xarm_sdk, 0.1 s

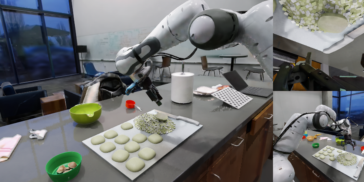R 593 -142 137, -48 -37 -80, 61 -80 0, 88. Camera 51 507 429, 73 -64 -26, -67 -74 -4
arm.set_servo_cartesian([593.3, -142.0, 136.9, 179.7, 37.3, 37.1])
arm.set_gripper_position(849)

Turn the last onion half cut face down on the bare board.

arm.set_servo_cartesian([596.7, -139.7, 134.8, 181.4, 36.1, 37.6])
arm.set_gripper_position(850)
